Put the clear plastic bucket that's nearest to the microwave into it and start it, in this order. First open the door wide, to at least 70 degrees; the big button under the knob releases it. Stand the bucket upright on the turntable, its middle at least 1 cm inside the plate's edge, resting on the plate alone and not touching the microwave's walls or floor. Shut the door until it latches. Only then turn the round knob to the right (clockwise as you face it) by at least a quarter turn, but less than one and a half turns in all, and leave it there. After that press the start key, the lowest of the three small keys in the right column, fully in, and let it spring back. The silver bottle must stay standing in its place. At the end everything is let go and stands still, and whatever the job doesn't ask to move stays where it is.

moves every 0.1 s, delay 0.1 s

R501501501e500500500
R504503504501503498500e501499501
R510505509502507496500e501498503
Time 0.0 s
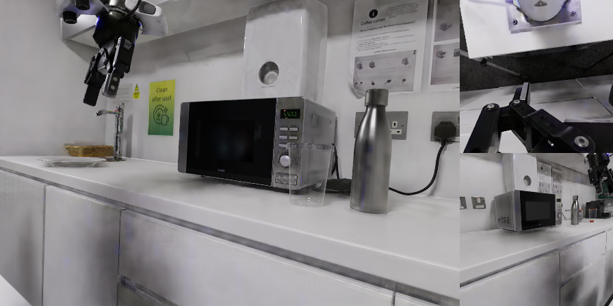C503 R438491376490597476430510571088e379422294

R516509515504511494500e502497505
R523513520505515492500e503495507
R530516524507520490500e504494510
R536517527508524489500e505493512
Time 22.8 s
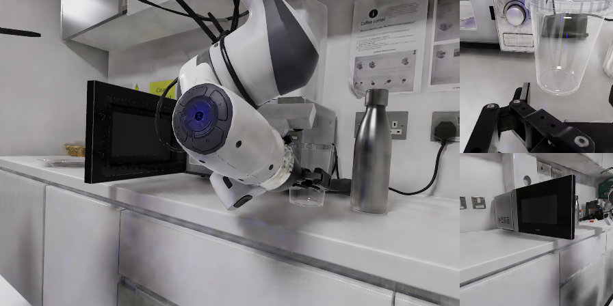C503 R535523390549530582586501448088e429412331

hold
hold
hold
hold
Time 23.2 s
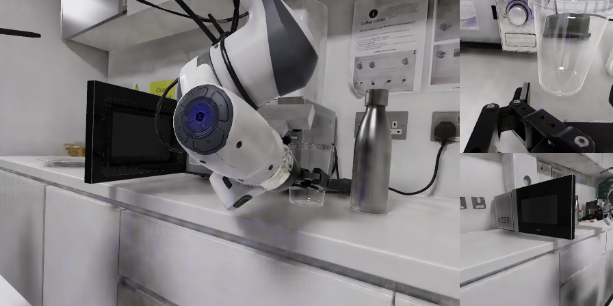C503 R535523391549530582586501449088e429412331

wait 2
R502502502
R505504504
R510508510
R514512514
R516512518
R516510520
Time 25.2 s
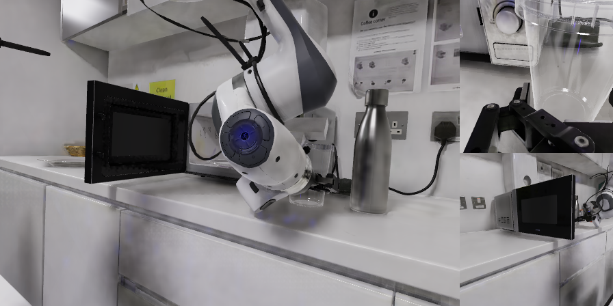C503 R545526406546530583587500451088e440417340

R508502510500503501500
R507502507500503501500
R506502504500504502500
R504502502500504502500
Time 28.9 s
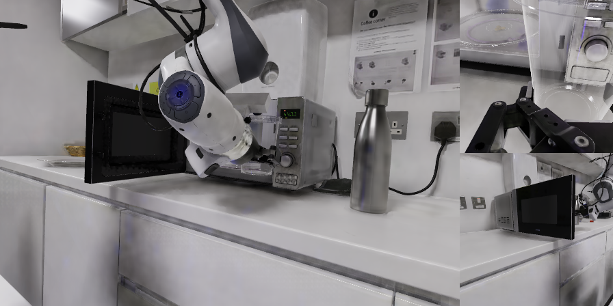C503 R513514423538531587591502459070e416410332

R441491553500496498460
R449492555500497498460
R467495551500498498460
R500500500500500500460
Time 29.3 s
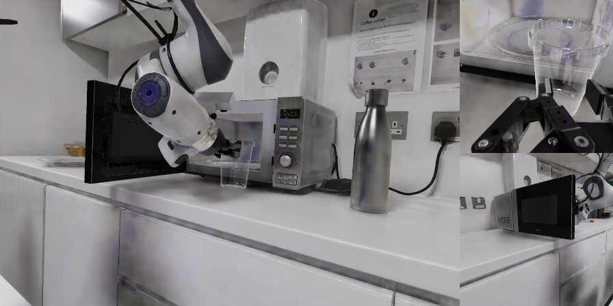C503 R496512440535531589593502463034e411410332

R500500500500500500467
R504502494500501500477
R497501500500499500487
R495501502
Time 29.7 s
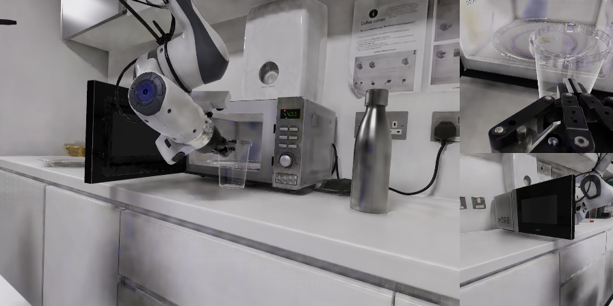C503 R497511439536531588592502462002e411410333

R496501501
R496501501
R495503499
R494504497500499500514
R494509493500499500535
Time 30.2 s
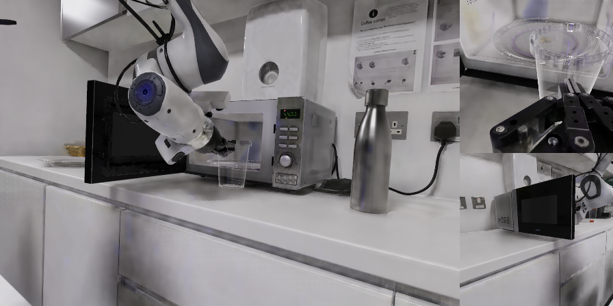C503 R496512439535531588592502462002e411410333

R494512490501499500532
R497517490501499499540
R500521491501498498536
R504525492501498497540
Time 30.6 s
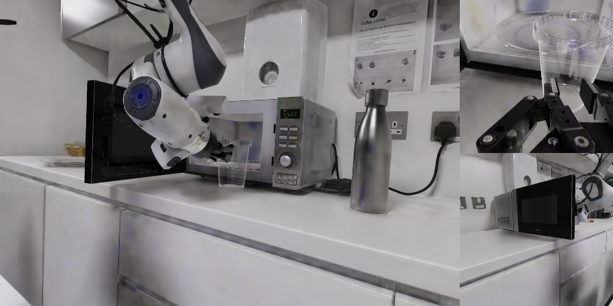C503 R495515437535532588593503462037e412410333

R507527494501498497540
R508524496501499497537
R508520498501499498527
R506512499501499498518
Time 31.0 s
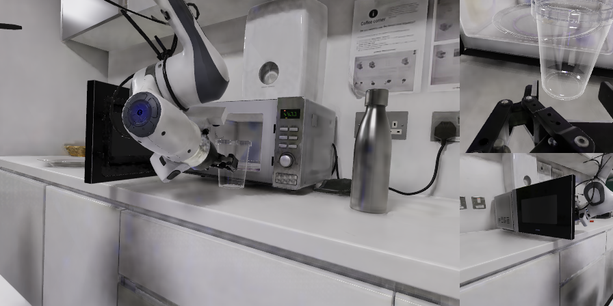C503 R495522436534532588593502464075e415410335

R506506500502500498508
R506502500
R506501500
R506501499
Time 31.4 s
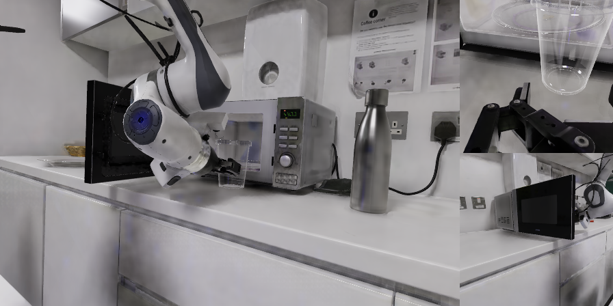C503 R495524436533532589593502464088e417411337

R506501499
R505502499
R504502499
R502501500
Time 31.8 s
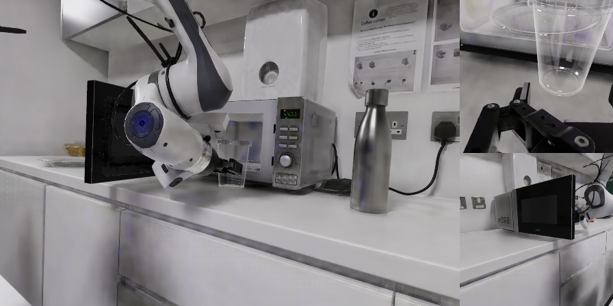C503 R496524435534530589593501464088e418411337

hold
hold
hold
hold
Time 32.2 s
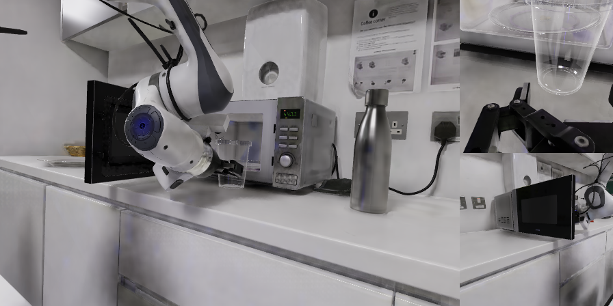C503 R497524435535530589593501464088e419411338

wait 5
R500501504
R502503507
R505506514
R507510519498500500500
R508511523
R508512524
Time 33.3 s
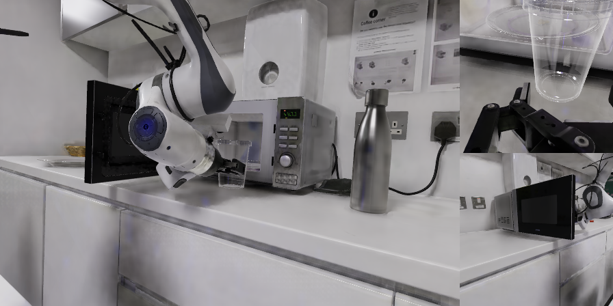C503 R498524438535529589593501463088e420412339

R508511523
R508509522
R508508521
R507507521
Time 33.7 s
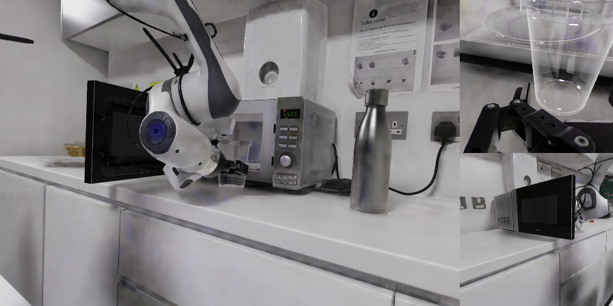C503 R501525444535529589593501463088e424413343

R507507520
R506507519
R505508515
R504508513
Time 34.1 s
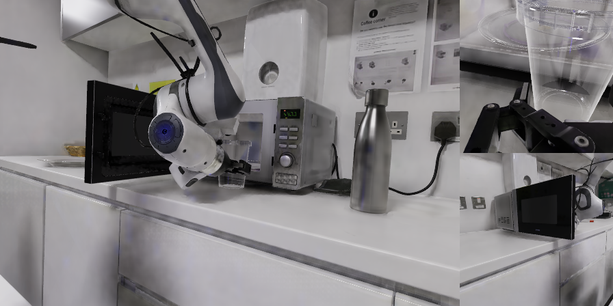C503 R503524449535529589593501463088e427414346

R503507512
R503507511
R503506511
R503506510
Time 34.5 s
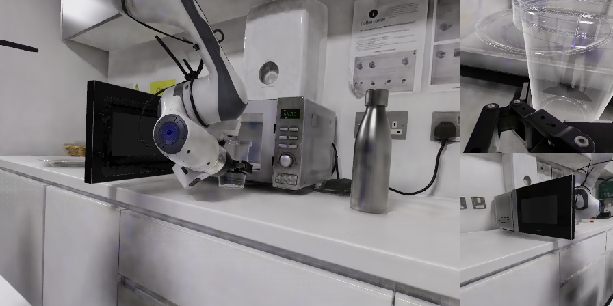C503 R504525452535529589593501463088e429415347

R502506510
R501506508
R500507505
R500506503
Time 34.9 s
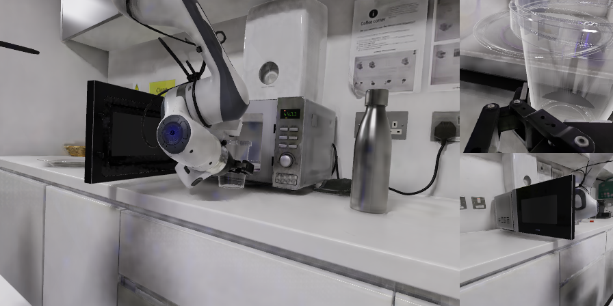C503 R505525454535529589593501463088e430416349

R500506502
R499506502
R499505502
R499504502
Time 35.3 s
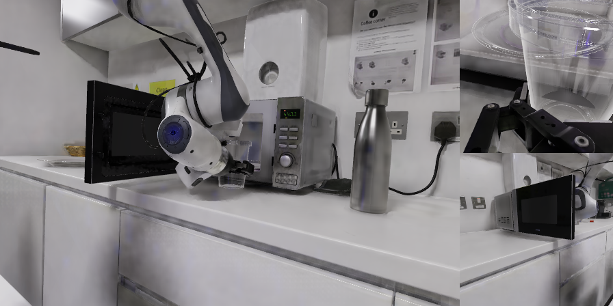C503 R505526455535530589593501463088e430416349

R499503501
hold
hold
hold
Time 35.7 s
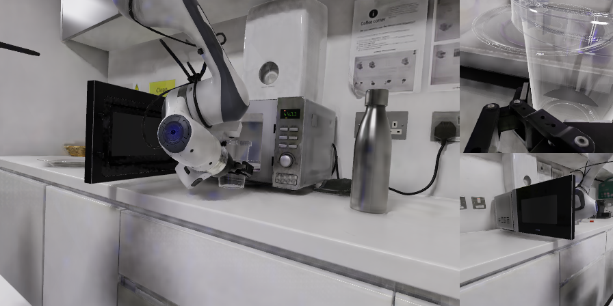C503 R505526455535531589593500463088e430416349

hold
hold
R500499500500500500460
R500499500500500500460
R500499500500500500460
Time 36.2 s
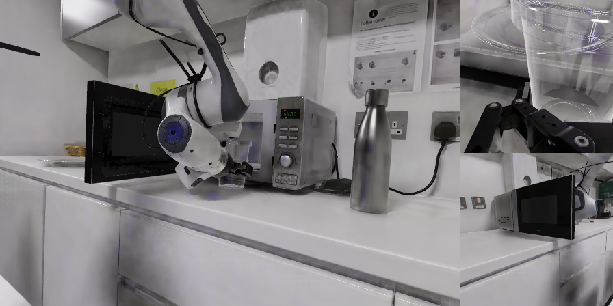C503 R505527455535531588593500463083e431416350

R500499500501500500460
R500499500501500500460
R500499500501500500460
hold
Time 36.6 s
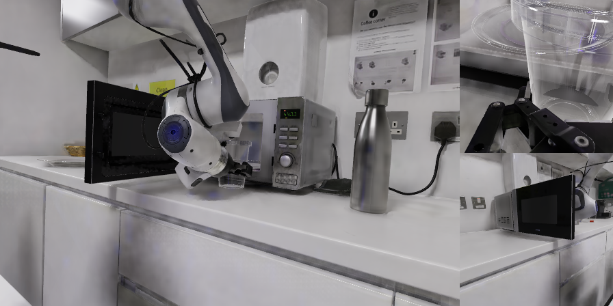C503 R505527455535531589593501463081e431416350

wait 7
R500498499
R499497498
R498492496
R496488494
R493481494
R491474493
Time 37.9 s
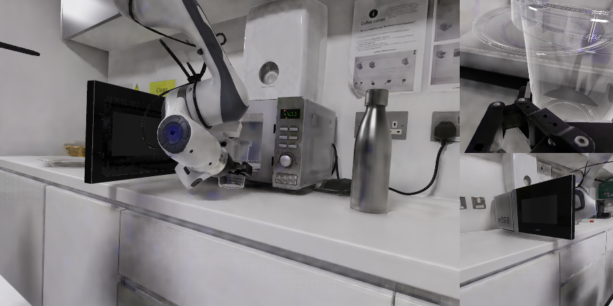C503 R505526455535530589593500463081e430416349

R487468493
R484465494
R482467494
R482469494
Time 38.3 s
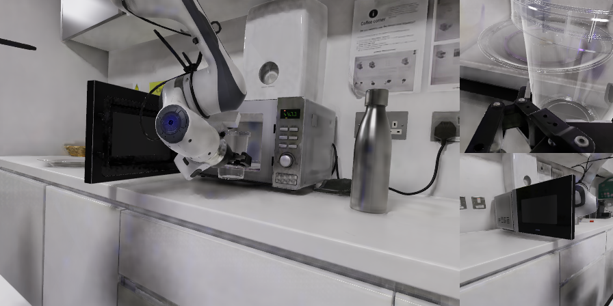C503 R503519456535528589593500463081e426414346

R484476493
R487482492
R490490492498500502490
R492495492498500502490
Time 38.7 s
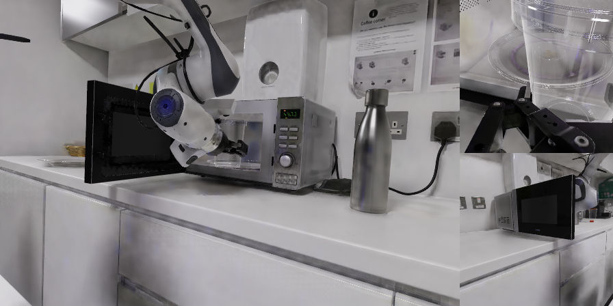C503 R501512456535528589593500463081e422412343

R493497493498500502490
R493498493498500502490
R494498494498500502490
R494498494498500502490
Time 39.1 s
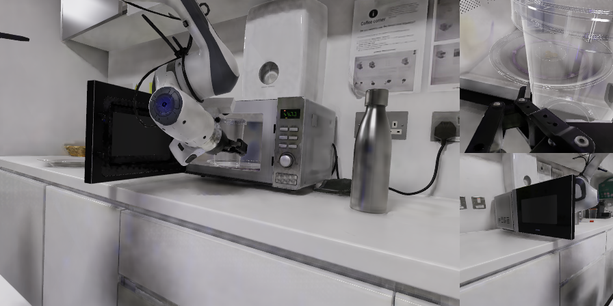C503 R501511456535528589593500463081e421412342

R494497495
R495497496
R496498498
R498499499
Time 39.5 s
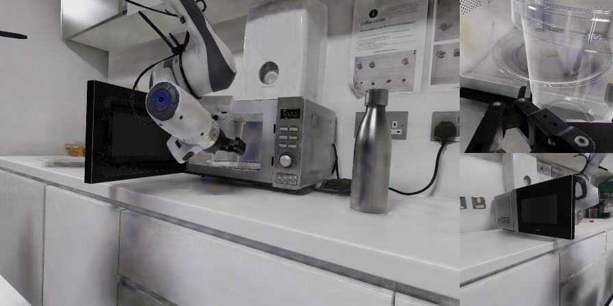C503 R499510454535530589593501463081e419412341

hold
R500502501
R501502501
R501502501
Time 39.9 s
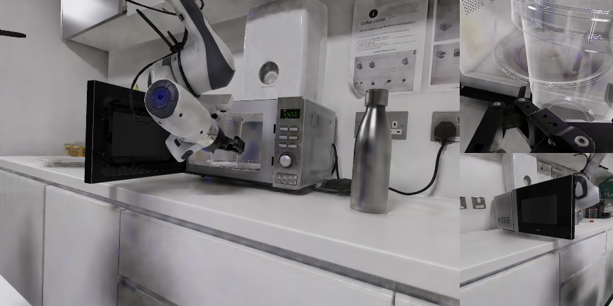C503 R499510454535530589593501463081e418411340

R501502501
R502501501
R502501501
R502501501
R502501501
R502501501
R502501501
R502501501
R502501501
R502501501
R502500501
R502500501
